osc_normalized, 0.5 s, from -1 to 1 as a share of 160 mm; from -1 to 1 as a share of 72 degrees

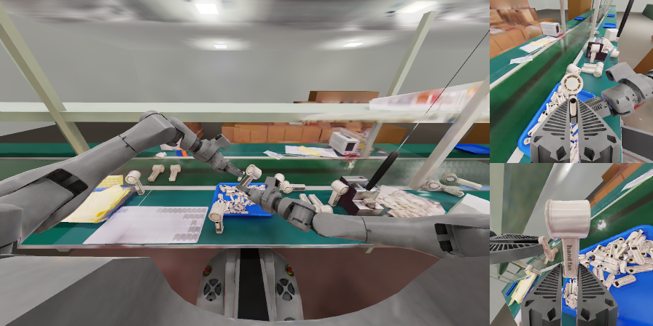R 307 43 137, 74 60 -31, 24 -67 -70, 38. L 312 47 225, 26 -66 -70, -93 -38 1, 16. Base. Camera -238 27 601, 87 0 -50, 0 -100 0

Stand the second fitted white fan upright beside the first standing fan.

[0.015, -0.001, 0.014, 0.007, -0.003, -0.006, 1.00, 0.007, -0.001, -0.019, 0.004, -0.001, 0.000, 1.00, 0.000, 0.000, 0.000]
